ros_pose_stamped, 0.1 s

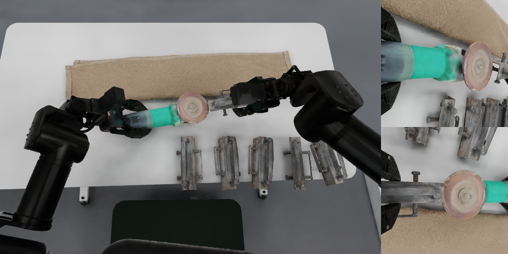R 481 -175 94, 22 37 -90, 94 17 30, 34. L 446 92 22, 15 -71 -69, -98 -20 0, 59. Camera 152 -2 858, 31 -5 -95, -1 -100 4
right_pose: {position: {x: 0.4814, y: -0.1752, z: 0.0940}, orientation: {x: -0.604, y: -0.766, z: -0.219, w: 0.032}}
right_gripper: {position: 0.0345}
left_pose: {position: {x: 0.4458, y: 0.0923, z: 0.0223}, orientation: {x: 0.713, y: -0.581, z: 0.304, w: 0.248}}
left_gripper: {position: 0.0592}

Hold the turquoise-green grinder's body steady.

right_gripper: {position: 0.0000}
left_pose: {position: {x: 0.4457, y: 0.0925, z: 0.0224}, orientation: {x: 0.713, y: -0.581, z: 0.304, w: 0.248}}
left_gripper: {position: 0.0177}
